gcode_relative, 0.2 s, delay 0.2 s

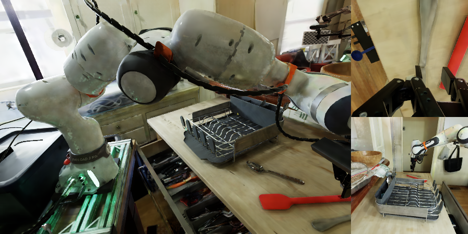R 736 -278 64, 3 -1 -100, -6 100 -1, 31. Camera 293 -541 503, 4 90 -43, 99 -10 -12

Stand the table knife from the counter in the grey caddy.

G91 G1 X1.0 Y-1.2 Z-3.4 A0.0 B0.0 C0.0 S30.9
